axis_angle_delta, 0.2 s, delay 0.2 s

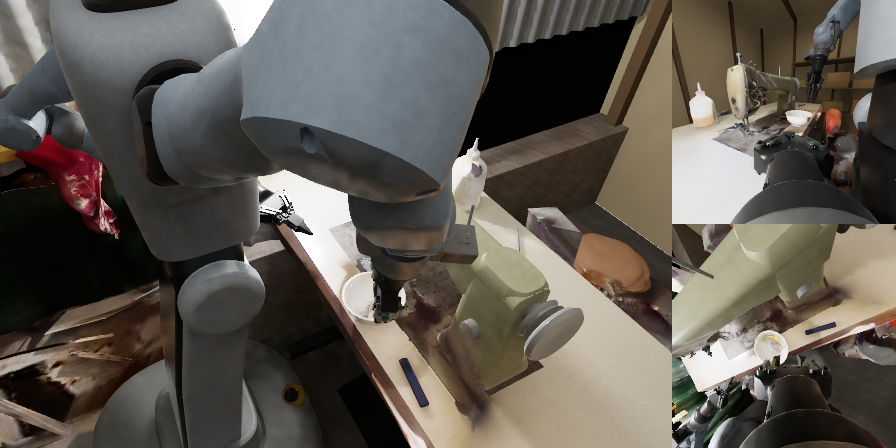R 217 -249 108, 7 29 -95, -43 -85 -29, 39. L 209 14 57, 44 -88 -18, -89 -45 0, 0. Camera -67 -675 754, 32 66 -67, 90 -44 0

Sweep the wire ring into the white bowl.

done
